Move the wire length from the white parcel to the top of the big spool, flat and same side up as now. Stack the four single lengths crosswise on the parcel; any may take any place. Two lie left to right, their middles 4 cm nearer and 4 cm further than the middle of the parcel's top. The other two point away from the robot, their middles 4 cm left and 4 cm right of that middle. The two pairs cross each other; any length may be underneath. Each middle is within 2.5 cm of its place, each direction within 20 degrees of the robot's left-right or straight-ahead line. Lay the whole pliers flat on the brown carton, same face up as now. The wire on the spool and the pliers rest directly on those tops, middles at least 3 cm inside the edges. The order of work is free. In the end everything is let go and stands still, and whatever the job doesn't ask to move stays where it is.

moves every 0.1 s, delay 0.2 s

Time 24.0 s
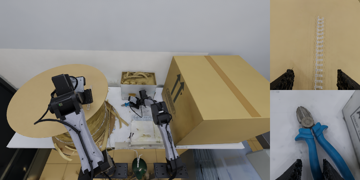C551 R493738399429567521517488598028 L436623341490571569598497518053

R499508504 L505470504513504505500
R500507503 L504472504513503505500
R500506502 L501477506511503505500
R500506502 L498485507508502504500
R500506502 L496492508504501503500
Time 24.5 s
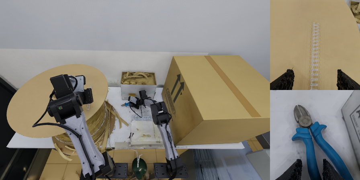C551 R493739399428566521517487598028 L438618340490566574599497515053

R500506502 L496497507
R500506501 L497500505
R501506500 L498502503
R501506499 L498503503
R502506498 L498504502
